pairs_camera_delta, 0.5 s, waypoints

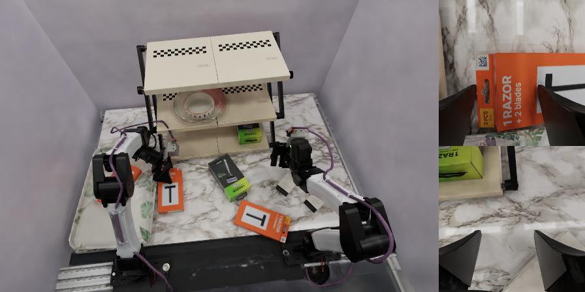R 254 38 1009, -10 -40 91, 99 -3 10, 69. L -208 116 1049, 72 47 51, 11 65 -75, 81. Camera 962, -2 -55 -83

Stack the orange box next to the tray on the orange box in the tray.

R: position x=-12 y=+77 z=-47 rotation rx=-18.6 ry=-0.9 rz=+6.2 grip=+13 | L: position x=-3 y=-1 z=+4 rotation rx=+1.4 ry=+0.0 rz=+0.1 grip=+1
